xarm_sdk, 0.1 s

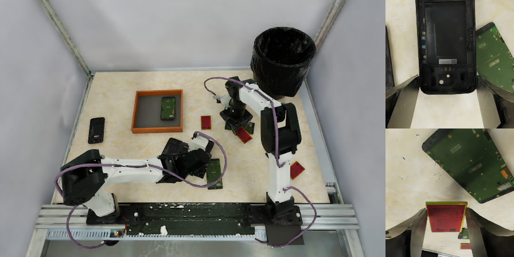R 357 -203 52, -1 4 -100, 60 -80 -4, 49. L 194 -12 72, 64 -31 -71, -45 -89 -1, 70. Camera -154 -39 966, 49 4 -87, 1 -100 -4
right.set_servo_cartesian([356.7, -203.4, 51.8, -177.9, -0.7, 36.9])
right.set_gripper_position(484)
left.set_servo_cartesian([194.4, -12.4, 71.6, -179.0, -45.0, -27.4])
left.set_gripper_position(694)

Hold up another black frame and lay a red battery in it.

right.set_servo_cartesian([342.4, -146.3, 111.4, -179.6, -3.2, 12.0])
right.set_gripper_position(356)
left.set_servo_cartesian([225.6, -44.3, 83.8, -179.3, -46.7, -5.3])
left.set_gripper_position(574)
